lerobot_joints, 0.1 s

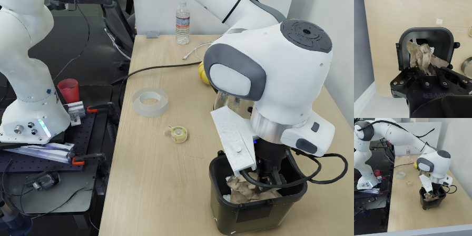R joints -29 31 -13 -90 10 121 -47, 537 -438 133, -1 0 -100, -1 100 0, 34. Camera 311 -756 656, 12 71 -69, 99 -16 0
{"j1.pos": -28.6, "j2.pos": 31.0, "j3.pos": -13.1, "j4.pos": -90.1, "j5.pos": 10.3, "j6.pos": 120.8, "j7.pos": -46.7, "grip.pos": 39}

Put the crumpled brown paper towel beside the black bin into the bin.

{"j1.pos": -28.7, "j2.pos": 31.5, "j3.pos": -13.0, "j4.pos": -90.6, "j5.pos": 10.4, "j6.pos": 121.8, "j7.pos": -46.8, "grip.pos": 0}
